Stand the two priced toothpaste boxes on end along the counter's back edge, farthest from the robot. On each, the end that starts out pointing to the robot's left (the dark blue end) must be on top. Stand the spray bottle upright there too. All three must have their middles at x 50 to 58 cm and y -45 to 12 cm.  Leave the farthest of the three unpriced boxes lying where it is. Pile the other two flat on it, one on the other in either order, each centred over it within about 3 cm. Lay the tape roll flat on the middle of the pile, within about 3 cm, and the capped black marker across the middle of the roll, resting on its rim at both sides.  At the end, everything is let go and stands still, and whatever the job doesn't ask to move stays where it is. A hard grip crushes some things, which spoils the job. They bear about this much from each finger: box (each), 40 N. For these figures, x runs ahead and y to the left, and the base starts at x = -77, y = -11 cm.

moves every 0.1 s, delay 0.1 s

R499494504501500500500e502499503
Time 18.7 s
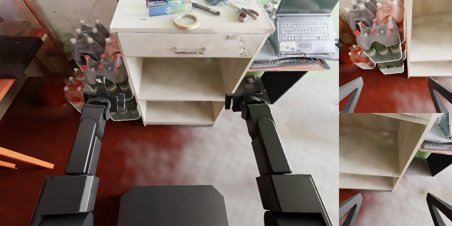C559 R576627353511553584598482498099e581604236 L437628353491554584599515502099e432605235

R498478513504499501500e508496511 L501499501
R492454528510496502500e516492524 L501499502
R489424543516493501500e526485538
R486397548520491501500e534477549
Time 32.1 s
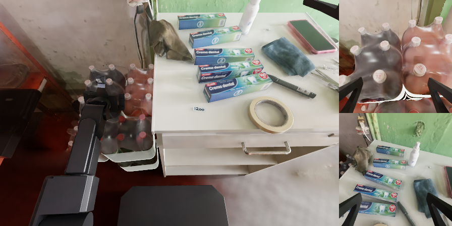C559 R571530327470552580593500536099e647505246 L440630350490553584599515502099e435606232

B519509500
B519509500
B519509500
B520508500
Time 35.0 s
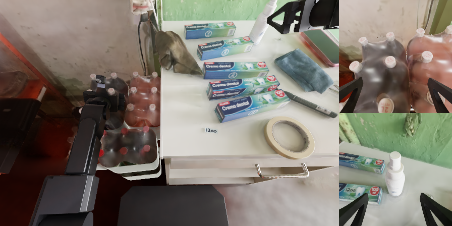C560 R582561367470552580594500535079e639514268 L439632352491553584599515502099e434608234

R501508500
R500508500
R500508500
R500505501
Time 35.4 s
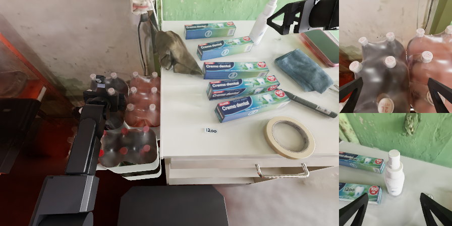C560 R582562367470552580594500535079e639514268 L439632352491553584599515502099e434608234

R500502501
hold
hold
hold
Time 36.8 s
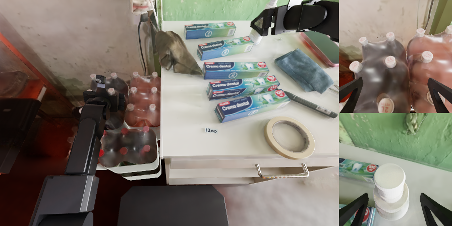C560 R578571379471553580594500534079e631518280 L439632352491553584599515502099e434608234

hold
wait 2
R500501499500499501492
R500501499500499501492
R503501500499501500485
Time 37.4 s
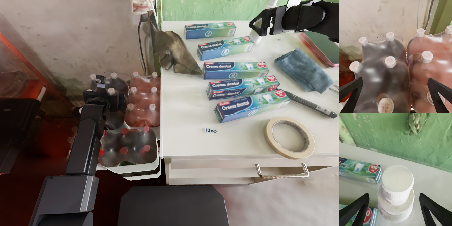C560 R577571379470552580594500535074e631518281 L439632352491553584599515502099e434608234

R503500500500501500485
R501499500500500500485
R501499500500500500485
R501498500500500500485
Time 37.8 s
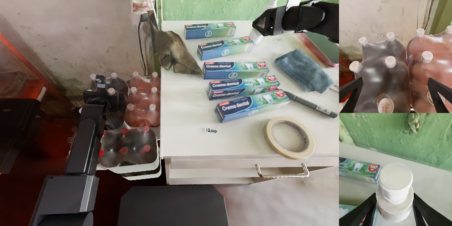C560 R577571379471553580594500535050e631519281 L439632352491553584599515502099e434608234

R501499500500500500485
R500498501501500500485
R500499500500500500485
R501499500500500500492
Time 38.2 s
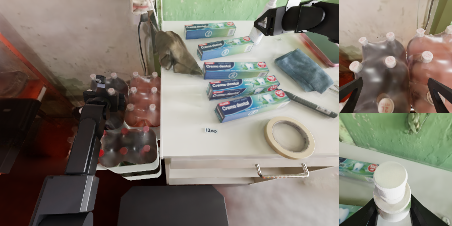C560 R578571379471553580594500535041e631519281 L439632352491553584599515502099e434608234

R500499501500500500492
R516482514502504499492
R534465528503509499490
R549466539503509499490
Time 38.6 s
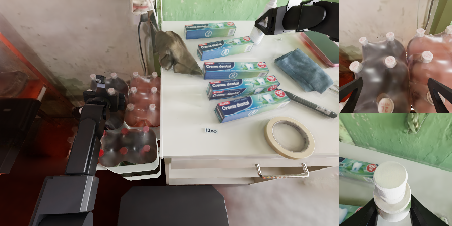C560 R581571381473554580594499533041e631518281 L439632352491553584599515502099e434608234

R548471543502505500490
R551489541500505500490
R555497539501505500490
R545502530501502500490
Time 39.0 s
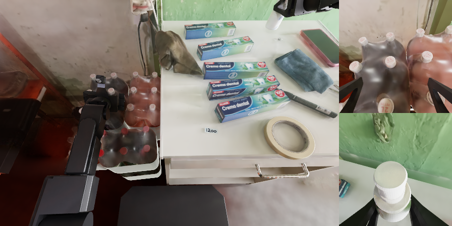C560 R600566396476555580595498530041e627516286 L439632352491553584599515502099e434608234

R534508522500498501490
R517512512500496501490
R510517507500499501490
R502515502
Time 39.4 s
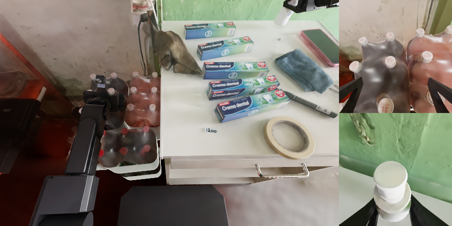C560 R608567402472553580594499534041e622518291 L439632352491553584599515502099e434608234

R498512502
R495506502
R495504501
R495503501
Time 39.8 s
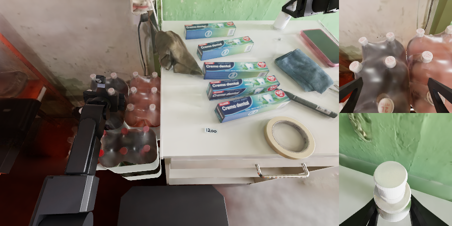C560 R609571402472553580594500534041e621519292 L439632352491553584599515502099e434608234

R496503501
R495503501
R496502501
R496502500
R498501500
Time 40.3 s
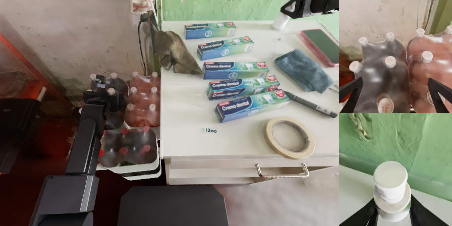C560 R608571403471553580594500534041e621520292 L439632352491553584599515502099e434608234

hold
hold
R499501500500499500540
R499501500500499500540
R501501500500500500530
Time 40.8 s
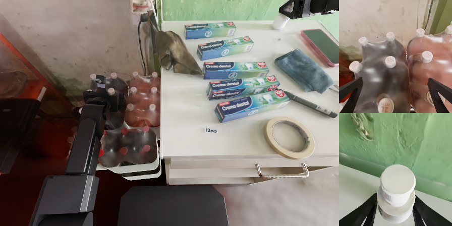C560 R608572402471553579594500535060e621520292 L439632352491553584599515502099e434608234

R501499500500500500509
R502499500
R502499500
hold
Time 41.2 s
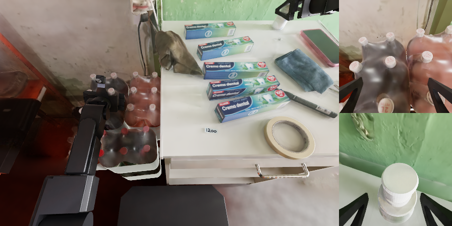C560 R608572402471553579594500535079e621520292 L439632352491553584599515502099e434608234

R502488485501499500500
R504476470502497501500
R504465463502496501500
R508456471503499499500
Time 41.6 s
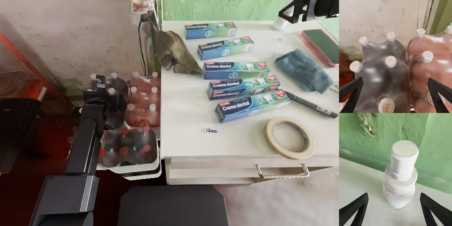C560 R612570394471555579594500535079e627518285 L439632352491553584599515502099e434608234

R486462478501489493500
R468476478496480488500
R461486481493476485500
R454492483492473482500
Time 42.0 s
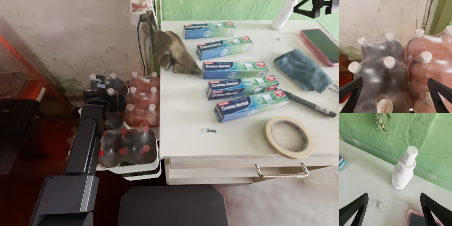C560 R606562384465564568584488554079e631511280 L439632352491553584599515502099e434608234

R448495486491472481500
R444494486491471482500
R445494486492471481500
R446496486492472481500
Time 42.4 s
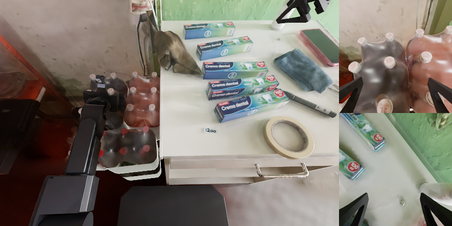C560 R588564377462581544554481582079e625506286 L439632352491553584599515502099e434608234

R443497486492473481500
R442497487492473479500
R441497487492474479500
R439497488492475480500
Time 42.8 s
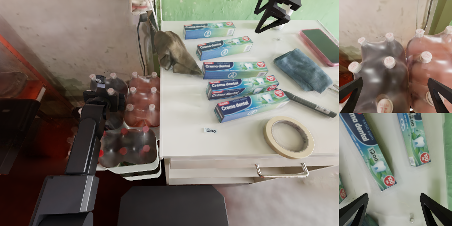C560 R566567369476596518512485598079e609500298 L439632352491553584599515502099e434608234

R446503482490477484500
R456508479490479487500
R477517487493487492500
R491524496497494495500
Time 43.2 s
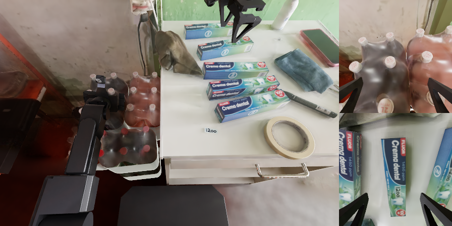C560 R546571361495600499477500597079e589497308 L439632352491553584599515502099e434608234

R501529500500499497500
R501530498
R500518499
R500512501501500500500
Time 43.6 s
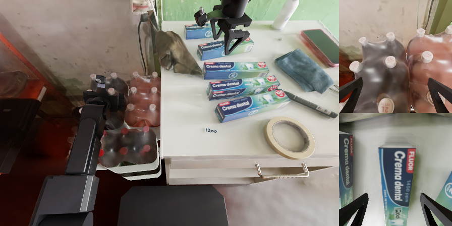C560 R545581360500600498473502596079e586503311 L439632352491553584599515502099e434608234

R502507502
R501505500
R501502500
hold
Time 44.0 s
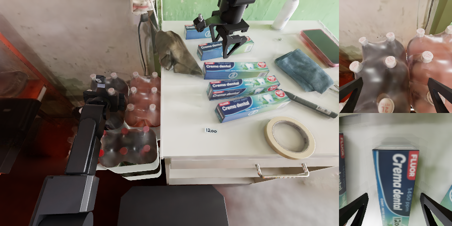C560 R545584361501600500473501596079e586505311 L439632352491553584599515502099e434608234

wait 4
R502500500500500500495
R501500500500500500495
R502500500500500500490
R501500500500500500490
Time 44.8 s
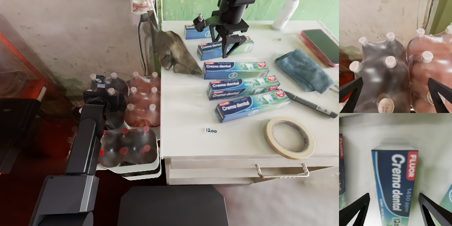C560 R545584361500600500474500596073e586505312 L439632352491553584599515502099e434608234

R501500500500500500490
R500500500500500500490
R500500500500500500490
R500500500500500500490
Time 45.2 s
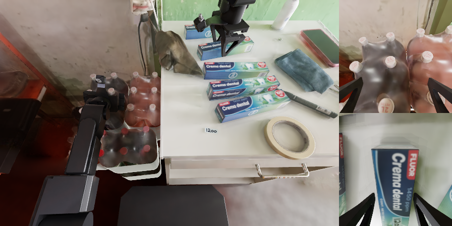C560 R545584361500600500474500596054e586505311 L439632352491553584599515502099e434608234

R500500500500500500490
R500499500500500500490
R500499500500500500490
R500500500500500500490
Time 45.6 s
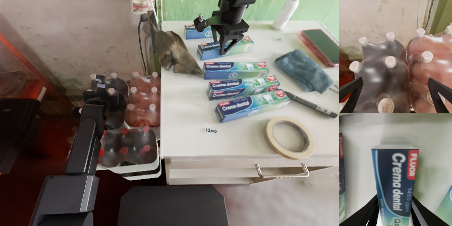C560 R545584361500600500474500596040e586505311 L439632352491553584599515502099e434608234

R500500500500500500490
R500500500500500500490
R500500500500500500490
R500499500500500500495
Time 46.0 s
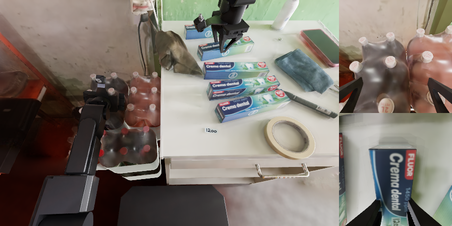C560 R545584361500600500474500596032e586505311 L439632352491553584599515502099e434608234

R500500500500500500495
R506475507503502501495
R513451515505505502505
R518434523507509510500
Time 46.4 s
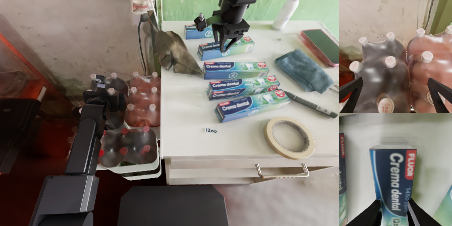C560 R546582361499600499475501597031e587504311 L439632352491553584599515502099e434608234

R520428531508513517500
R527443534509516524500
R534454540511517525500
R536461537510517527500
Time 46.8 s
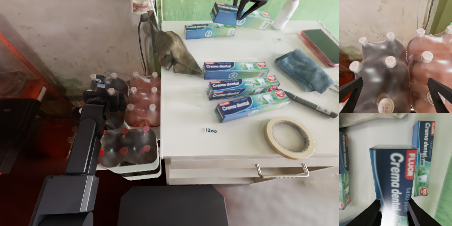C560 R553560372474596510492487599031e596498306 L439632352491553584599515502099e434608234

R534471533508516526500
R528484525506514526500
R524488523507514525500
R518494518507514525500
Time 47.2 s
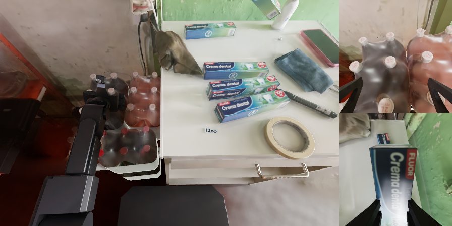C560 R564550384444578528519479596031e606503302 L439632352491553584599515502099e434608234

R513498515507513526500
R504504511507512527500
R497508510507512527500
R490510507508511528500
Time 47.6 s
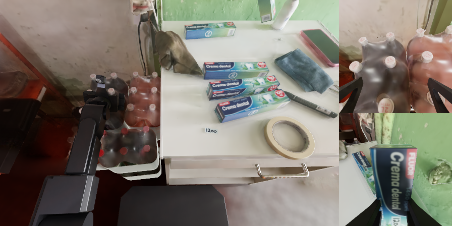C560 R573551393430550551549482585031e615514297 L439632352491553584599515502099e434608234

R490511509508512528500
R495508512509513526500e506530493
R502503516510515525500
R500504509507509516500
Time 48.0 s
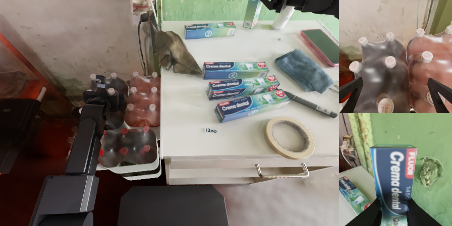C560 R575557400434510574575497567032e619529293 L439632352491553584599515502099e434608234

R494507503505503509500
R491506501503500504500
R490503501502499502500
R488500501502498501500
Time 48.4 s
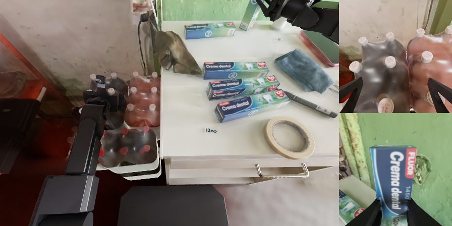C560 R577560400437502577577500563032e619534293 L439632352491553584599515502099e434608234

R489501501
R491500501
R491500501
R491500501
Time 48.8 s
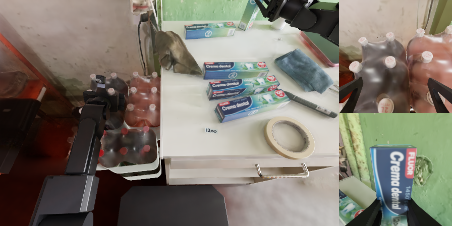C560 R576560401436501577577500564032e619534293 L439632352491553584599515502099e434608234

R491500501
R491500501
R492500500
R496500500
R498499500
hold
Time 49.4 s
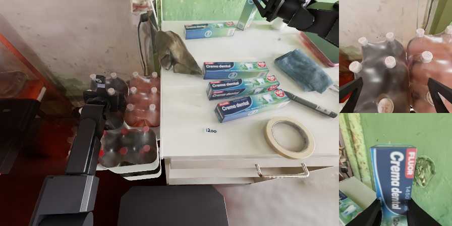C560 R574560401436500577577500564032e618535293 L439632352491553584599515502099e434608234

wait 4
R500500500500499500539
R500500500500499500539
R501499501500501500527
R503498501500501500507
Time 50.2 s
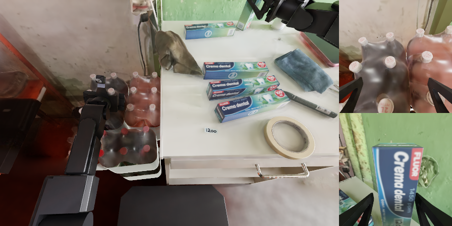C560 R574561401436500577577500564069e617535294 L439632352491553584599515502099e434608234

R501498499
R502499499
R502498500
R512499485
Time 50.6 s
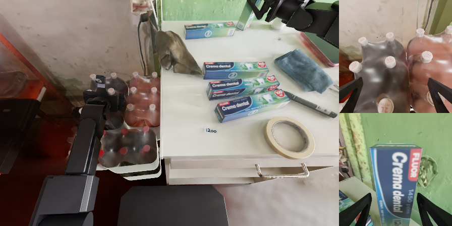C560 R574561401435500576576500565069e618535293 L439632352491553584599515502099e434608234

R523500471
R529492462501498499500
R525483464502498499500
R505475471501494490500
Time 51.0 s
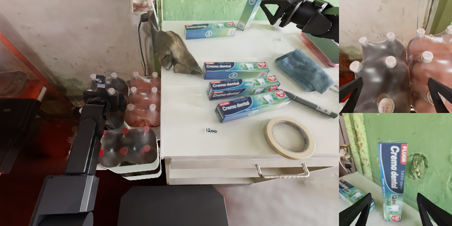C560 R584559392436501577577498564069e626533285 L439632352491553584599515502099e434608234

R488477473498489481500
R477476481496487475500
R473477487495487472500
R466488489494486470500
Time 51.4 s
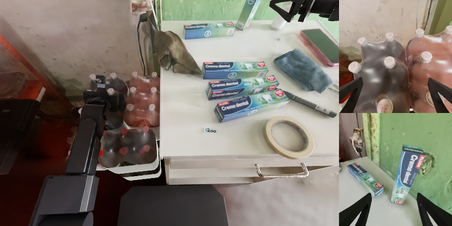C560 R580554382431531565562480576069e631523281 L439632352491553584599515502099e434608234

R463494492493486470500
R452500496492485470500
R447503500492485470500
R445508506492486469500
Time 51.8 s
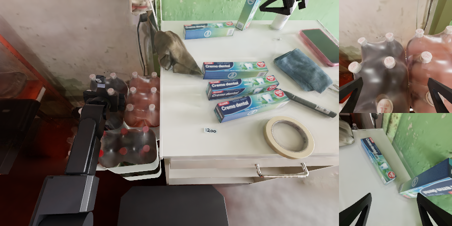C560 R569556379441564549539470587069e624514288 L439632352491553584599515502099e434608234

R447512512492488469500
R449515519493491469500
R448516522493493469500
R458520515492493472500
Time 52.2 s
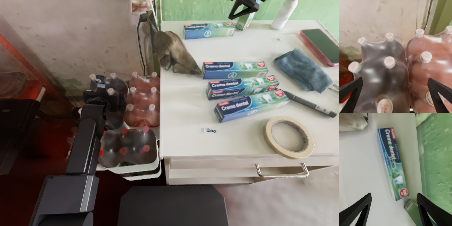C560 R545565383475593528504472596069e596505306 L439632352491553584599515502099e434608234

R467522508491493476500
R487526507495496484500
R499530512498500492500
R510534508499502496500
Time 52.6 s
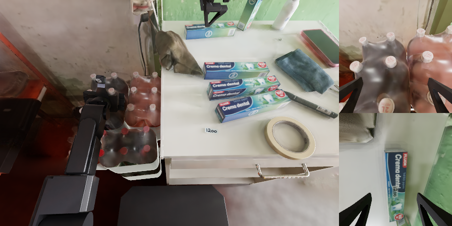C560 R533572384494598521488479597069e571505315 L439632352491553584599515502099e434608234

R509534507499503498500
R501525503e487511503
R499517504
R501512503501500499500
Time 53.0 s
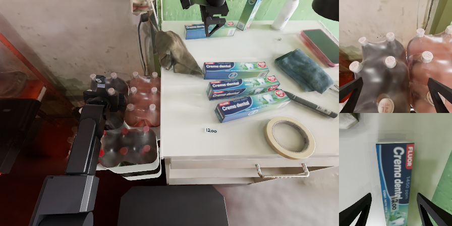C560 R536582387497598520489480597069e566509316 L439632352491553584599515502099e434608234

R502511501
R502508499
R501506498
R502506498
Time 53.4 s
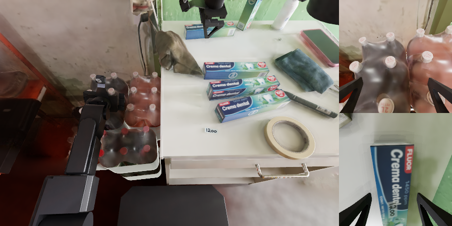C560 R536583388496598521489479597069e565510316 L439632352491553584599515502099e434608234

R501505498
R501506498
R501505498
R501505498
R500502500
hold
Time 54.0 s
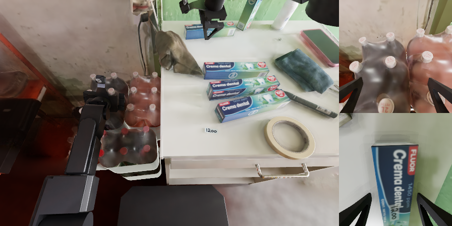C560 R536585388497598521489479597069e565511316 L439632352491553584599515502099e434608234

hold
hold
hold
hold
hold
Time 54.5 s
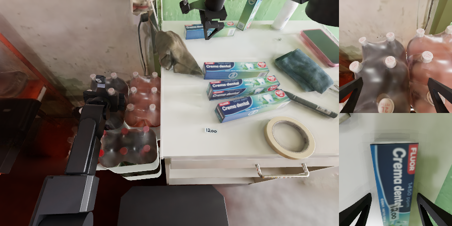C560 R536585388497598521489479597069e565511316 L439632352491553584599515502099e434608234

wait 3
R500500500500500500495
R500500499500500500495
R500500499500500500490
R499500499499499500490
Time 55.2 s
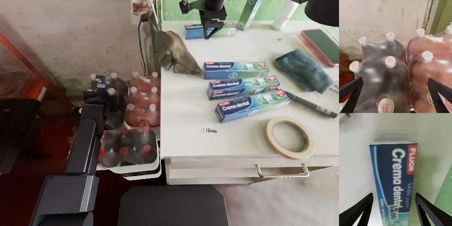C560 R536585388497598521489479597063e565511316 L439632352491553584599515502099e434608234

R500500499499500500490
R501499501501501499490
R500500500500500501490
R499500498499499501490
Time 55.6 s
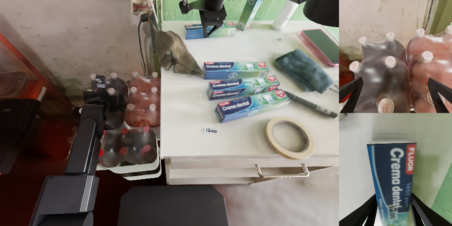C560 R536585388498598521489479597046e564511317 L439632352491553584599515502099e434608234

R500500500500500500490
R501500500500500500490
R501500500500500500490
R501500500500500500490
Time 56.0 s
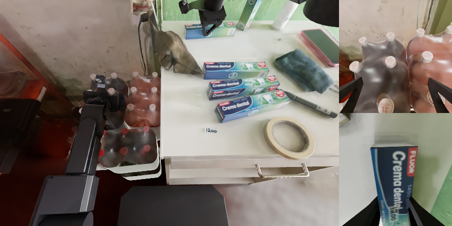C560 R535585388497598521489479597036e564511317 L439632352491553584599515502099e434608234

R500500500500500500495
R500499500500500500495
R504477496501499502495
R508455492502498504505
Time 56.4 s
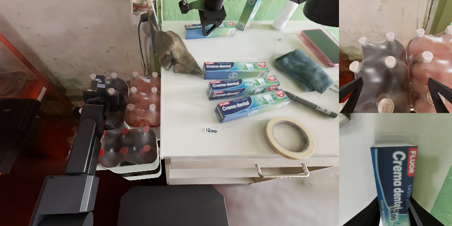C560 R536585387498598520489480597035e568509316 L439632352491553584599515502099e434608234

R508442491504501513500
R505434497506506519500
R499447499508508525500
R495461504509510529500
